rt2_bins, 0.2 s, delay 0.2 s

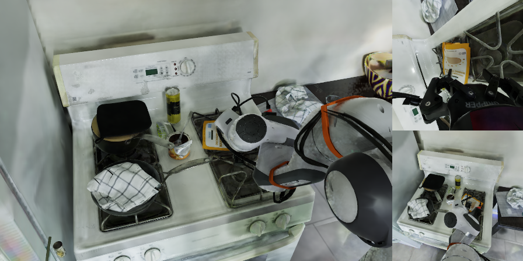R 585 -32 266, 60 -23 -77, -72 27 -64, 88. Camera -103 363 1039, 69 -25 -68, -33 -94 1

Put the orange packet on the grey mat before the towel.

0 139 125 115 128 128 128 104
